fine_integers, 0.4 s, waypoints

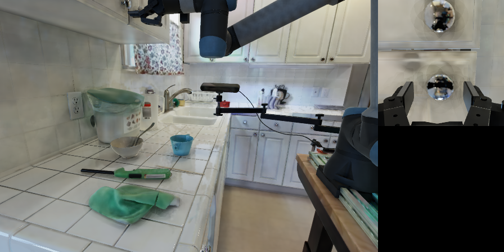R 704 71 522, 100 -3 1, 1 0 -100, 53. Camera 386 635 304, 23 -94 -25, -97 -24 2
70383,7070,52156,-11941,12226,-12314,5306

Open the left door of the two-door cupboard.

71978,7030,51995,-11954,12290,-12326,3495
